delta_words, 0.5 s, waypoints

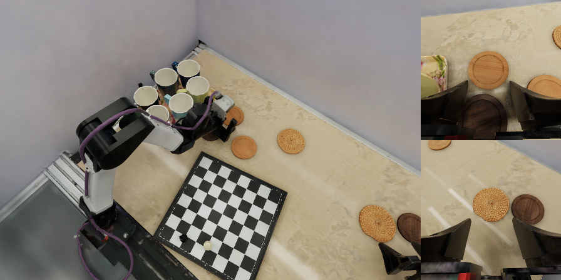R 521 698 -3, -4 40 92, 100 1 4, 88. L 50 744 424, 67 40 62, 68 0 -74, 87. Camera 762, -1 91 42, 100 1 0

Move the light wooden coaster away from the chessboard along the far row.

R right 0 tipaway 0 open 1 L right 20 down 12 away 20 tipnear 1 tipleft 1 open 1
